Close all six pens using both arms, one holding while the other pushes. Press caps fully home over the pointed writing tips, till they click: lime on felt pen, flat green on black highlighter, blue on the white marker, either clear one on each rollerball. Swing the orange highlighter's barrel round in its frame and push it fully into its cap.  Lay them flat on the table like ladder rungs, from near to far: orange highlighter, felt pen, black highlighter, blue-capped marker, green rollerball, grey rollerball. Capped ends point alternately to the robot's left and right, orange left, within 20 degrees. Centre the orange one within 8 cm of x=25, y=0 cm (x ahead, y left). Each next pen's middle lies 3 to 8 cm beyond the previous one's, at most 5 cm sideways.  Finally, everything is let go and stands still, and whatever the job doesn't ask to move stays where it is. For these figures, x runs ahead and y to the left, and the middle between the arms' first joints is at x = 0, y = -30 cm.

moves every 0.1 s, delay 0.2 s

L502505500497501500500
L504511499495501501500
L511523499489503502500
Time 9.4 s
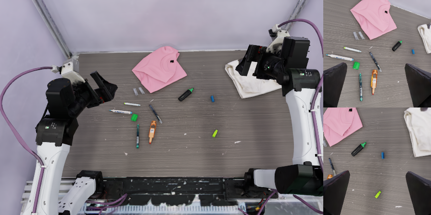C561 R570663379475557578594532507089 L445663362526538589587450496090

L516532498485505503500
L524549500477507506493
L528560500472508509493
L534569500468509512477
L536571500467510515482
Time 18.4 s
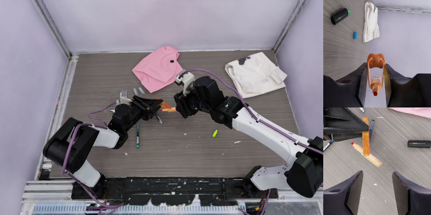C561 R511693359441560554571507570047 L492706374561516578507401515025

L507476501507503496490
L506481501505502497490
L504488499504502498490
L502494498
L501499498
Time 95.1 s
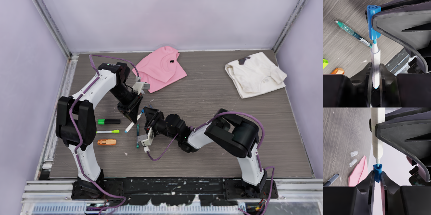C561 R473717367416519551486402515010 L466716353545586476572449453011

hold
hold
R497501496
R495501493500501499490
R487501483500498500490 L503500507503500498490
R481500474499495500490 L507500514507501497490
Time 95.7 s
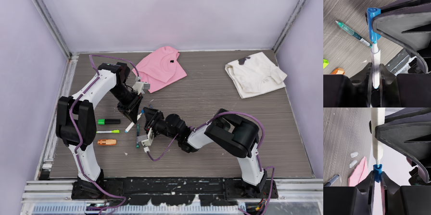C561 R473717366416519550486402515010 L466716353545586476572449453011

R474500462499487501490 L515498529514501492490
R466499449498479501490 L522495544521502488490
R460498434498471502490 L529491559529503484490
R452498417497463503490 L536486574536503480490
R450497410497460503490 L539483580539503478490
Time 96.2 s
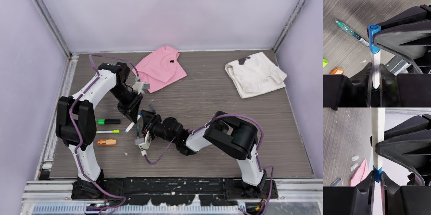C561 R471717363416520550486402515010 L466716353545586476573449454011

R449497404497457503490 L542480585542504477490
R449497405497457503490 L541480585542504477490
R449497406497457503490 L541480585542504477490
R457498425497466502490 L533486569534503481490
R465498443498474502490 L526492554527502486490
R476499463499483501490 L517495537518502490490
R487500482500492500490 L509499519509502495490
R495501493500498500490 L503500508504502498490
R502501503500503499490 L498500497499502501490
R503501505500503500490 L498500498
R505501507500504500490 L498500498
R506501509500504500490
R507501510500504500490
R507501510500504500490
R506501508500504500490
R506501508500504500490
R506501508500504500490
R505501508500504500490
R505501508500504500490
R505501507500503500490
R505501506
R504502506
R504502505
R504502505
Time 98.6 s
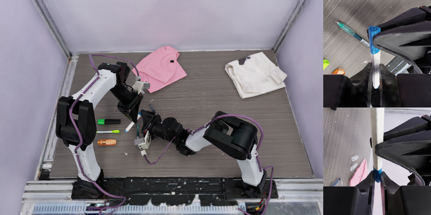C561 R471716363416519551486402515010 L466716354545586477572450453011

R504502504 L499501498
R504502504 L499502498
R503502504 L499502498
R503502503 L499502498
R503502503 L499501497
R503501503 L499501497
R502500502 L499500497
R502501502 L499500497
R502500502 L499500497
R502500502 L499500497
R502500502 L499500497
R502500502 L499500497
R502500502 L499500497
R502500502 L499500497
R499500497500500500535 L499500497
R496500492500499499535 L499500497
R496500493500499499531 L499500497
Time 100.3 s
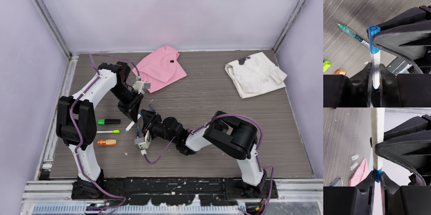C561 R471717364417520551486402515011 L466716354545586477572450452011

R488500483501494499500 L502501505
R488499477500491500500 L504502509504498498490
R491499474500490500500 L504502509504498498490
R500500474497491500500 L502503509505499498490
R508500474495491500500 L499503507504500498490
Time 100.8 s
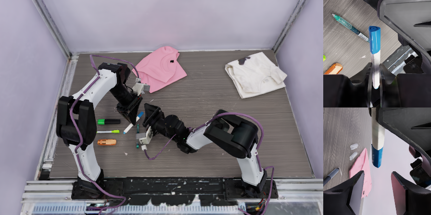C561 R475717369421520559488402517044 L465716351543586473573449454011

R512498482490495501500 L490505507506504499490
R511494490486498503500 L483506508508508500490
R506499500480502504500 L472510516514515502490
R503509505474505504500 L463513524519521504490
R500514512469509504495 L454517535526531507490
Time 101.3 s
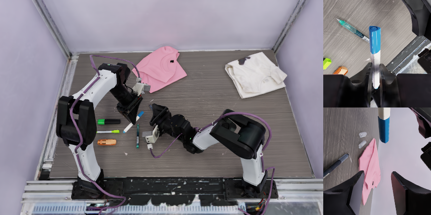C561 R484719370425525561490404527044 L463717353542587475570451448011

R498511517468513506495 L448521542530539510490
R498508519468515508491 L443524548530546514490
R500511519468516509495 L440525552530549517490
R500516518468517509492 L444526550525545517490
R500521518468518508500 L448527545521541517490
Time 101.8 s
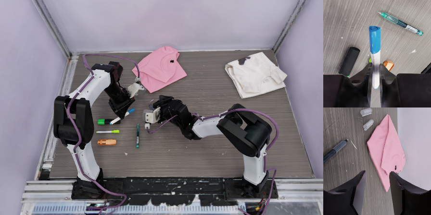C561 R490721383438538568510417555037 L448724364528595487546475415011

R498525516469517507495 L458527536515531514490
R498526513470516507500 L467527529512524512490
R496523510474514507500 L477524520508515508490
R493519508477513507500 L485522514505508505490
R489516503482508505500 L489519510504503503490
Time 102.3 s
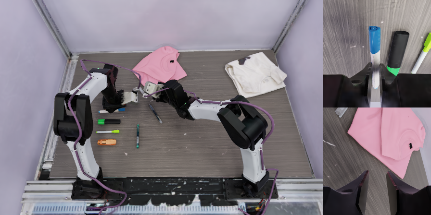C561 R495723399454551573541439568029 L434734375510599498509497400011

R486512499485505504500 L491517507503500501490
R484509493489500503500 L492514504
R482506490492497502500 L492511503501499501490
R481504486494494501500 L493507502
R479504484495492500500 L493504502
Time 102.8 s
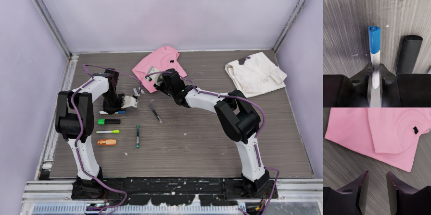C561 R498725407465558573559454566029 L432741377508600499504498400011

R478503484496491500500 L493502502
R477502484497491499500 L493502502
R477502484497491499500 L493502502
R477501484497490499500 L493502502
R480501486498491500500 L493502501
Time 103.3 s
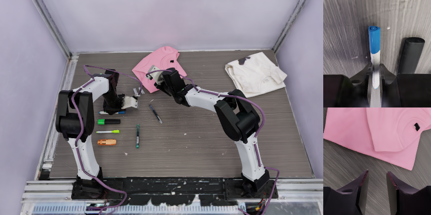C561 R499726407466560573561455565029 L432742377508600499503499400011

R482502487498492500500 L495501501
R487501490499494500500 L498501500
R494501495500496499500
hold
R502499502
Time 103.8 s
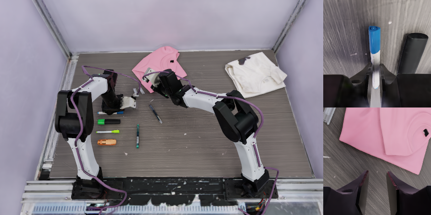C561 R494726404461561569557457570029 L430742377507600499505499400011

R502499502
R502499502
R502499502
R502499501
hold
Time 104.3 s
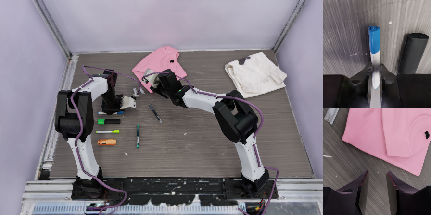C561 R494727404461561568555457571029 L430742377507600499505499400011

hold
R503502494496504502500 L501500500500500500526
R506505488491508503500 L501500500500500500526
R509506474483515507500 L501500500500500500524
R513506462476523509500 L500500500
R513499445470534512500 L500494498499500500500
R510489432467542514500 L500489495498499500500
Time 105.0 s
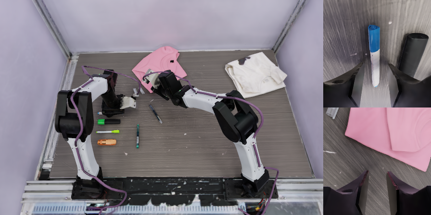C561 R495730401463567565560464571029 L430742377507600499505499400036

R496480422469549514500 L497478496498496500500
R485478417470552513500 L495467497498493500500
R472485420475549508500 L487460504500486501500
R466494423478545504500 L480457509502478501500
R465506435483539499500 L469462511503468502495
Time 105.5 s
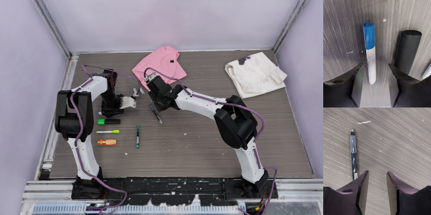C561 R489727377477583551589497546029 L430740376507600496506496400036

R470519443485533494500 L463467511502460502495
R479520455489527492500 L466473514502454503487
R484513466493523493500 L471478517501450503491
R492509478497518494500 L492487519501452502491
R496508485499514495500 L509492520501455501500
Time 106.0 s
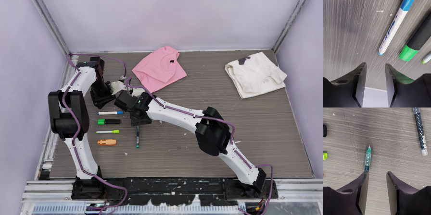C561 R466726356487590541599508514029 L419729383505600503543501410027

R502513491500510495500 L522494518502465501500
R505516494501508495500 L529494517502474500500
R508515496501506494500 L527494512502484500500
R510513497501504494500 L520493509502490500500
R510510498501503495500 L510493505502493500500
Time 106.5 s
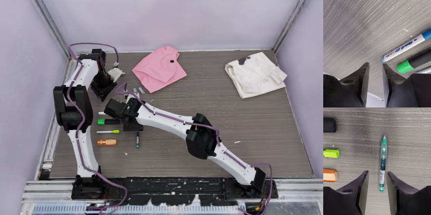C561 R460729351491591540600509503029 L423729390501600506576503435021

R510507499501503495500 L503492504502495500500
R510507499501503495500 L501492504502496500500
R509505499502503496500 L501492504502497501500
R509505499502503496500 L501492504
R509505499502503496500 L501492504
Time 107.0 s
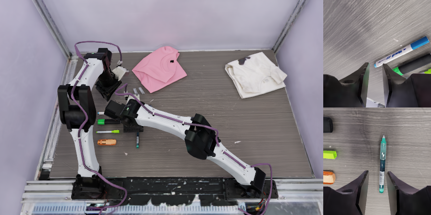C561 R461731351492592540600508503029 L427729391501600506579503439021

R507502499501502496500 L501493504
R505500500501502498500 L501494503
R504499499 L501497501
R502499500
R502500499
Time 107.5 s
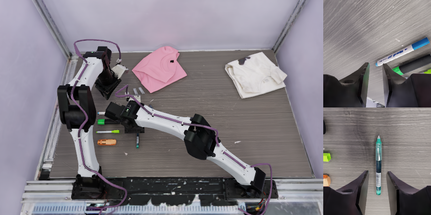C561 R462732351495591541600505500029 L427728392500600508580505441021

hold
hold
hold
hold
R497503501
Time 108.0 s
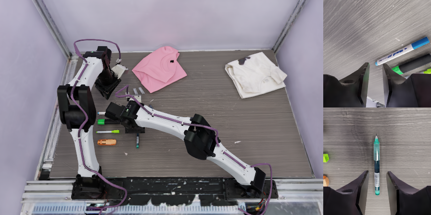C561 R463732351497591541600504500029 L427728392500600508581505441021

R495507502501499501500
R495512502
R494518502
R496522502
R497523502
R497522502
R497519502
R497514502500499501500
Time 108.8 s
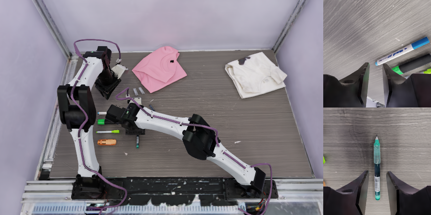C561 R463737351497591541600504500029 L427728392500600508581505441021

R497512502
R497508502
R497508502
R498508502
R499508501
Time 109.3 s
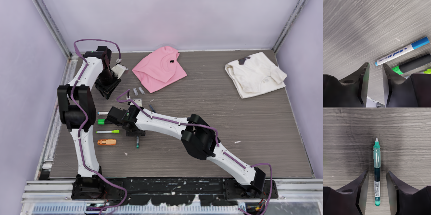C561 R463739351496591541600504500029 L427728392500600508581505441021

R499508501
R499508502
R499507501
R499505501
R500504501
R501504500
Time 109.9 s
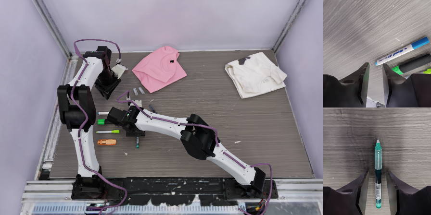C561 R462741351496591541600505500029 L427728392500600508581505441021

R501504500
R500504499
R500503500500500499470
R500503500499500499470
R500503500499500500481
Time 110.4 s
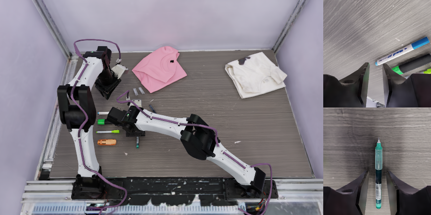C561 R462741351496591541600504501024 L427728392500600508581505441021

R499503500499501500492
R499503499499501500492
R498503498499501500492
R499503499
R499503499
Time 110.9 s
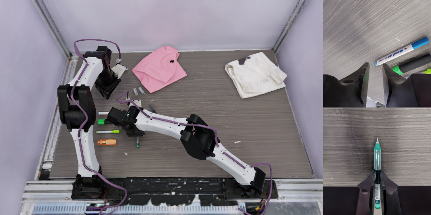C561 R462741351496591542600504501008 L427728392500600508581505441021

R502498498498500499492 L502500501500497499500
R505494495497500498492 L504500501500493499500
R507483493493497498492 L511501505500485499500
R508473490489494498492 L517502507500478500500
R510464490481487500492 L525505511501470499500
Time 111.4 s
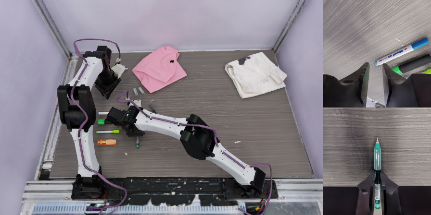C561 R462741351497591541600503501009 L427727392500600509582505443021

R512458492475481503492 L530506512501464499500
R518460496468474510492 L534506515502458498500
R523464497463468515492 L536505518503454498500
R527466497462462525492 L537505519504452497500
R524457498464459537492 L537505519504451497500
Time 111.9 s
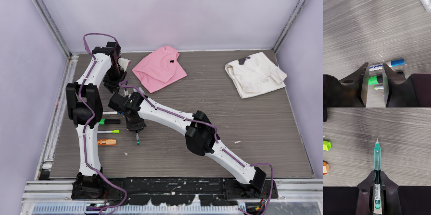C561 R464732351486597518598511515009 L438727398499599511596504472021

R522453498470460548492 L534505519504454497500
R519443500477462557492 L531506519505457497500
R514435501487469562492 L525509516504465497500
R510431504494475564492 L520511513504471498500
R508438501498482556492 L512513510503479499500
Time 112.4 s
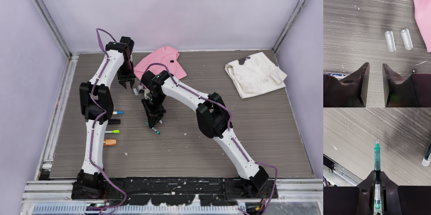C561 R479730356456584467578553532008 L454728407496598517598500520021

R506444501501486549492 L508515508502485499500
R503453499502491536492 L502514506502490500500
R502458498503494526492 L500514504501494501500
R499458497503496519492 L498513503501496501500
R497459497504497515492 L497511502500497502500
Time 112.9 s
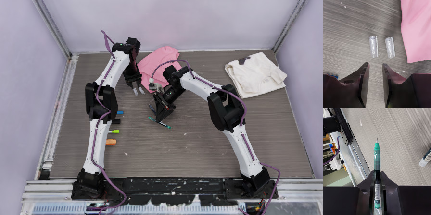C561 R486724358429553453541585534008 L460731409496598518592497538021

R497459498503498513492 L497510502500497502500
R498461498503499512492 L497507503501498502500
R498462498503499511492 L497507503
R499462498503499510492 L497507503
R498464499503499509492 L498507502
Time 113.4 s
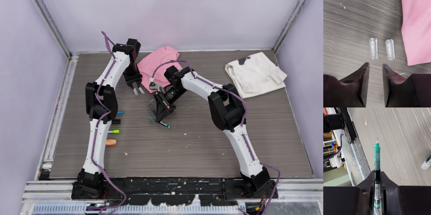C561 R486723358427548452534587535008 L459732410495598518592497539021

R499473499502500507492 L498507501
R500485499500500504492 L499505500
R500497499 L500504500
R501505499
R501507499
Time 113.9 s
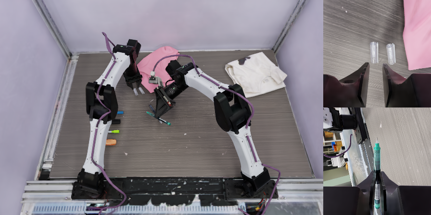C561 R486712358423543453525589539008 L459734410493598519591498541021

R501507499
R501507499
R501507499
R501506499
R500506499
R500505500
R500505500
R500505500
R500504500
R500504500
R500502500
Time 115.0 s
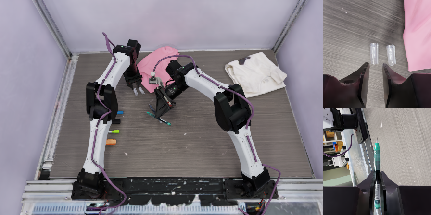C561 R486713357423542453525589538008 L459734410493598519591498541021

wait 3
L499503502
L499507504501500499500
L499513505
L499517505
L499516506
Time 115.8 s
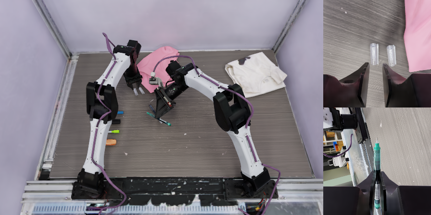C561 R486713357423542453525589538008 L459735410493598518591499541021

L499515506
L499512506
L499510506
L499505506502500499500
L499503506
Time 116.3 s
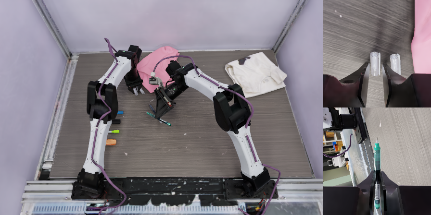C561 R486713358423543453526589538008 L458742409493598516591500541021

L499503506
L499503506
L499503506
L499503506
L499503506
L499503506
L499503506
L499503506
L499503506502500499479
L499503506502500499479
R501500500 L498503505502500499487
L498503504501500500490
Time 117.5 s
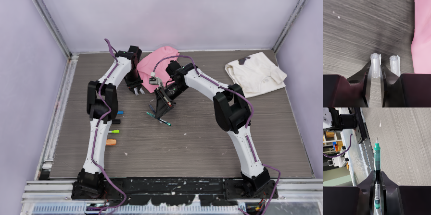C561 R486713358423543453526589538008 L459743410493598517591499541013

R502500499 L498498502500500500490
R503500498 L497492499499500500490
R504500498 L497482499500499500490
R504499498 L498471500501498499490
R504496499 L499465500503495498490
R504495499 L501460502506493497490
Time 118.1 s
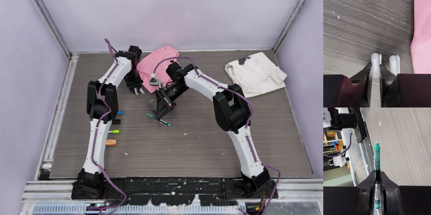C561 R487714357423543452527589537008 L459742409493598517591499541011

R504494500 L502463496507489496490
R504492501503500502492 L502460491509486495490
R503491502503500502492 L503458483512482493490
R501490504504500502492 L506456483515479492490
R499490505504500502492 L508456479516476491490
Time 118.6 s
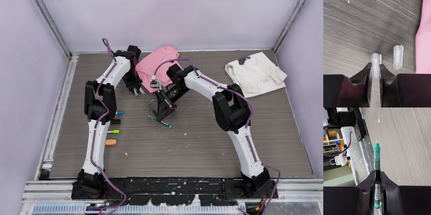C561 R487716356424543451528590535008 L458739405493599516587498549011

R496489506504500502492 L510456479517474490490
R495489507504500503492 L510458473517472488490
R494490508504500503492 L510458468516471487490
R495492506504500502492 L509459466516471487490
R496494505503500502492 L508459467516472486490
